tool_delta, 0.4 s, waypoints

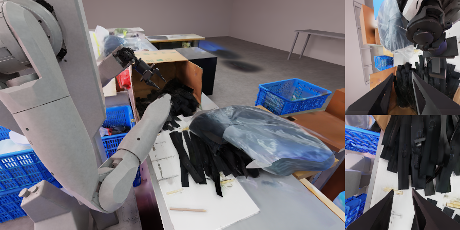R -79 582 788, -22 91 36, 86 1 51, 41. L -57 346 824, 73 68 -2, -67 71 -24, 43. Camera 628, 0 54 84, 100 0 0

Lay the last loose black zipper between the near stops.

R488505535501500497502 L500500500
